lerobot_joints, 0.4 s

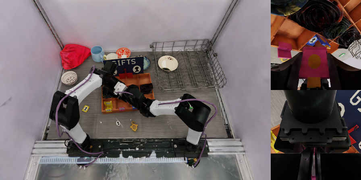R joints 58 103 52 38 12 -18, 303 101 156, 68 70 -21, 73 -60 34, 0. L joints -26 98 74 -49 10 -76, 305 93 123, 19 -27 -94, 74 -59 32, 47. Camera -167 -5 978, 50 1 -87, -1 -100 -2
{"right_j1.pos": 57.6, "right_j2.pos": 102.6, "right_j3.pos": 52.1, "right_j4.pos": 37.8, "right_j5.pos": 11.9, "right_j6.pos": -17.9, "right_grip.pos": 0, "left_j1.pos": -25.8, "left_j2.pos": 97.7, "left_j3.pos": 73.5, "left_j4.pos": -48.5, "left_j5.pos": 10.1, "left_j6.pos": -76.3, "left_grip.pos": 55}

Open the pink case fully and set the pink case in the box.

{"right_j1.pos": 56.9, "right_j2.pos": 105.9, "right_j3.pos": 53.4, "right_j4.pos": 38.7, "right_j5.pos": 11.1, "right_j6.pos": -18.0, "right_grip.pos": 0, "left_j1.pos": -25.7, "left_j2.pos": 97.8, "left_j3.pos": 73.7, "left_j4.pos": -48.3, "left_j5.pos": 10.0, "left_j6.pos": -76.1, "left_grip.pos": 1}
